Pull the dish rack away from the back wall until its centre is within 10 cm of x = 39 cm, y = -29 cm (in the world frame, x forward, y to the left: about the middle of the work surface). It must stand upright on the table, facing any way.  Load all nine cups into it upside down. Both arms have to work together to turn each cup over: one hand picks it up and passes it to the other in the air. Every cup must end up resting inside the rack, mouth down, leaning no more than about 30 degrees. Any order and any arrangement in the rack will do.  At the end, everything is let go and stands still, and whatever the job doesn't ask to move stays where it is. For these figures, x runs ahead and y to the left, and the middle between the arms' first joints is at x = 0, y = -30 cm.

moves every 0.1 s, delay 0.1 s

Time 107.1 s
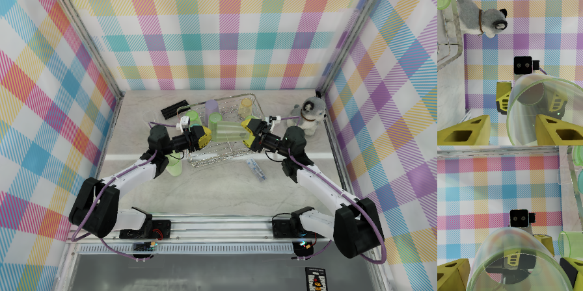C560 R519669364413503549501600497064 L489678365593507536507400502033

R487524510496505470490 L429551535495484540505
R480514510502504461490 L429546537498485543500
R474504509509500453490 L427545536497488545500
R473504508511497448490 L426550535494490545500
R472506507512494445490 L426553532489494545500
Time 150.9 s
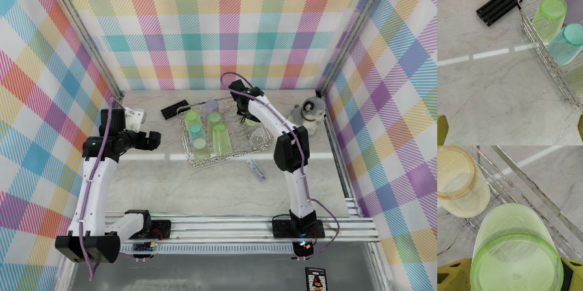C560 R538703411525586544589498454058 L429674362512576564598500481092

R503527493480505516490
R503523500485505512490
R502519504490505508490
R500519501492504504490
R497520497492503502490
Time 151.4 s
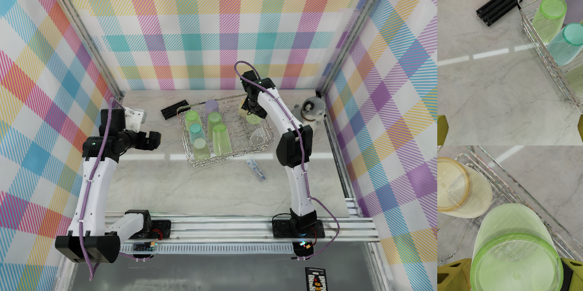C560 R541703413514592537587506451058 L429674362512576564598500481092

R497523495492502501490
R497524495492502501490
R497524495492502500490
R498524495492502500490
R498521496493502500490
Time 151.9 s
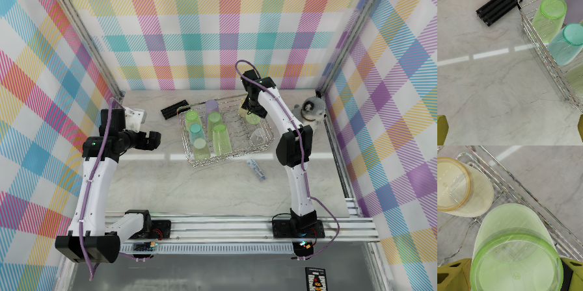C560 R540704413513593535586507450058 L429674362512576564598500481092

R499515497495502500490
R499505498
R500498500
R500496501
R500498500
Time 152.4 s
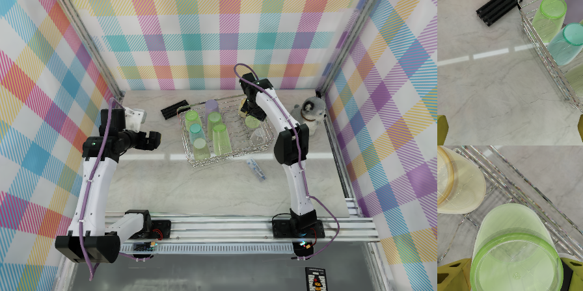C560 R540708412514594530585504448058 L429674362512576564598500481092

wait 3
R498500501502500498490
R495499502504500497490
R492501502504500497490
R491504501505501497490
R490510501504500498490
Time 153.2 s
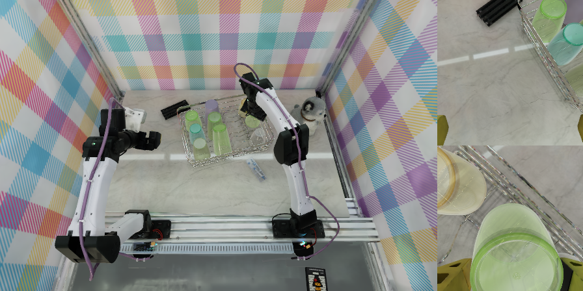C560 R540708412514594530585504447058 L429674362512576564598500481092

R491515502504500500490
R496513500504500499490
R500511497502500499490
R499500499504499499490
R498499499503499499490
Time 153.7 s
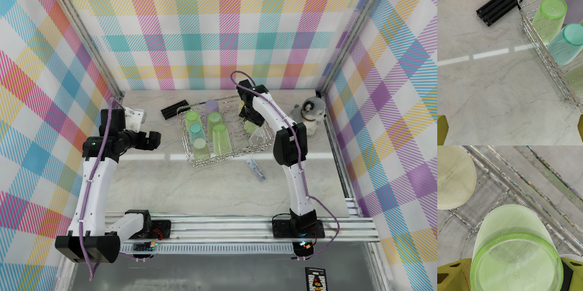C560 R539716410516595527585501447059 L429674362512576564598500481092

hold
hold
R498499499
hold
hold
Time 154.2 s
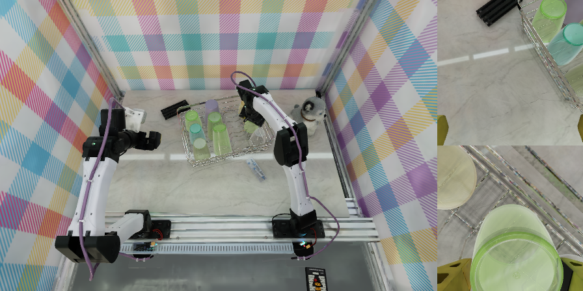C560 R539716410516595528585502447059 L429674362512576564598500481092

hold
hold
hold
hold
hold
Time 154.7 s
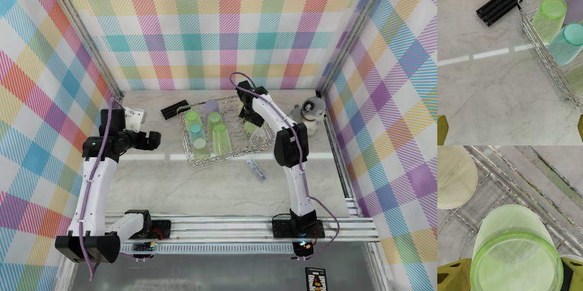C560 R539716410517594530585501447059 L429674362512576564598500481092

hold
R500500500500500501514
R499500500500500501509
R499500500500500501508
R499497502
R499496502
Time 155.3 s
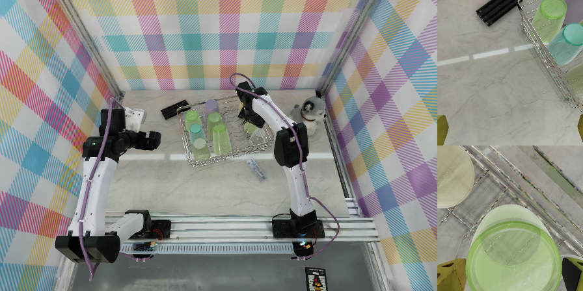C560 R539717409518594529585500447067 L429674362512576564598500481092

R499496502
R499497502
R501488493497500499500
R503479485494500498500
R501455485497498501500
R499440484499496503500
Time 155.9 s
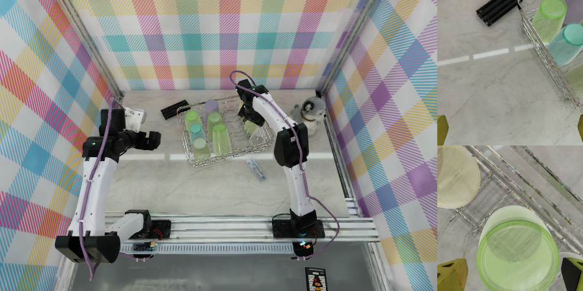C560 R538712410517594531585502447067 L429674362512576564598500481092

R507433476506489505525
R516428467513482506525
R532439449514474503514
R538444450518470502500
R543456452520467498500
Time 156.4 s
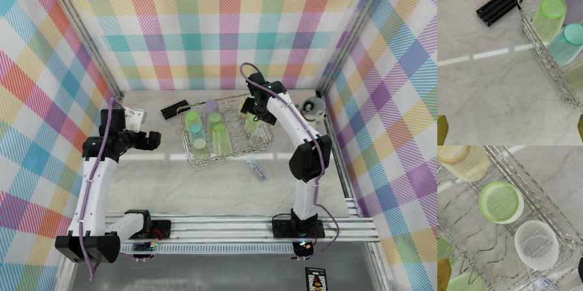C560 R543689395505592540592511463092 L429674362512576564598500481092

R543466453520465495500
R537473455519464493500
R533475457519464492500
R527479463517468492500
R523486467514472492500
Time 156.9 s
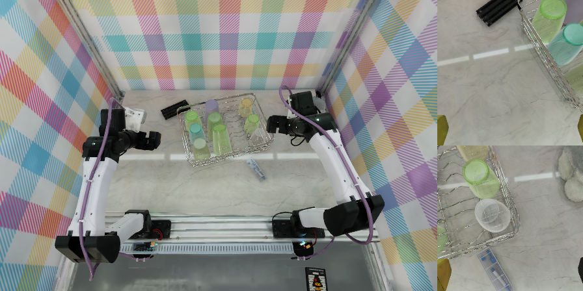C560 R563676371491581558599511499092 L429674362512576564598500481092

R518491480510479492500
R517496490507486491500
R509500498504490494500
R503503500502493496500
R500503501501495498500
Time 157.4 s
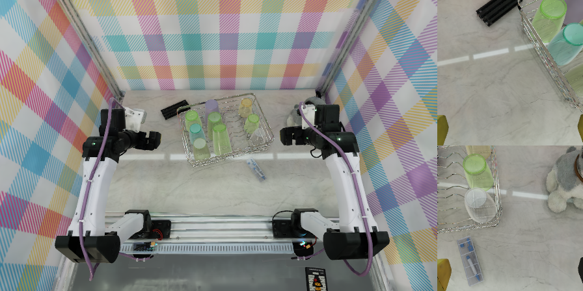C560 R571672364488575565599501517092 L429674362512576564598500481092

R500501502501496499500
R500501502501497500500
hold
hold
hold
